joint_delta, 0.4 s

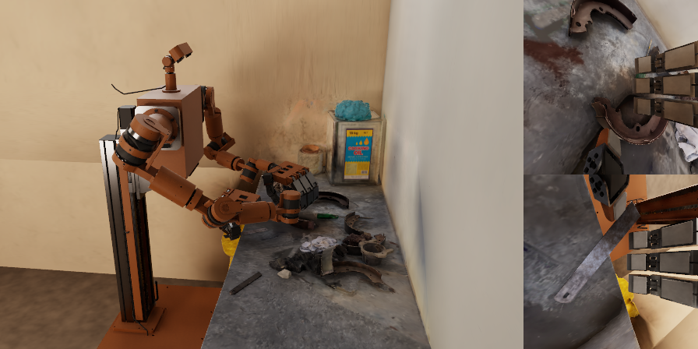R joints 146 -95 -137 -37 -59 -120 64, 226 -58 7, 18 10 -98, 16 -98 -8, 39, tips -134 -53 131, -139 -99 130, -116 -126 128, -92 -150 115. L joints -89 -62 -56 104 -145 -11 -43, 447 146 51, 3 11 -99, 100 2 3, 58, tips -133 58 131, -151 122 129, -127 150 128, -102 174 116. Camera 511 -1715 871, -9 93 -34, 99 10 0

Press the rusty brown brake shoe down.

R502498499507499498495488t499499499i506505498m512511496r511511496 L473565521528480513455512t500497503i488511499m488512499r489511499
